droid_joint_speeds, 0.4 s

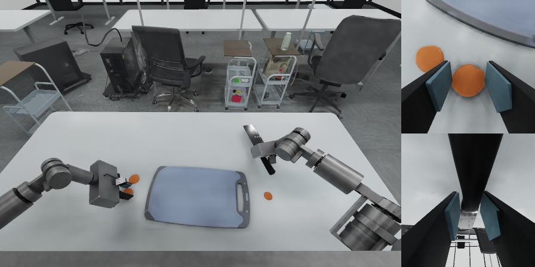R joints 140 -87 36 59 26 -69 32, 580 -269 61, 44 9 -89, -21 98 0, 26. L joints -102 -65 129 -101 -42 69 32, 423 290 26, 18 -46 -87, -94 -35 0, 43. Torso joints 18. Base. Camera 71 0 729, 69 0 -73, 0 -100 0

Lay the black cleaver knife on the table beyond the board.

[0.02, 0.00, 0.00, -0.04, 0.02, 0.02, -0.02, 0.76, 0.01, 0.00, 0.00, 0.01, 0.00, -0.01, 0.01, 0.54, 0.000, 0.000, 0.000, 0.000]
